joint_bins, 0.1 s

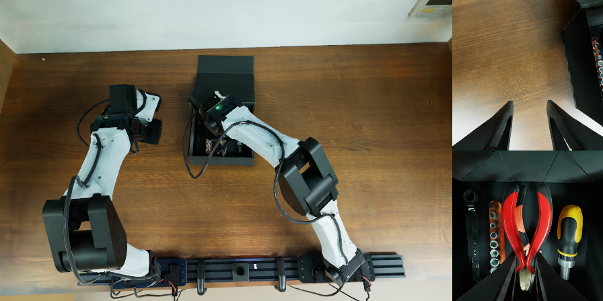R joints 40 132 108 -54 11 43, 400 46 62, 27 0 -96, -6 -100 -1, 21. L joints 3 96 67 -37 7 15, 388 248 124, 40 -10 -91, -24 -97 0, 40. Camera 23 35 914, 35 0 -94, -3 -100 -1

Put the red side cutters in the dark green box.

128 128 126 130 129 128 0 128 128 128 128 128 128 107
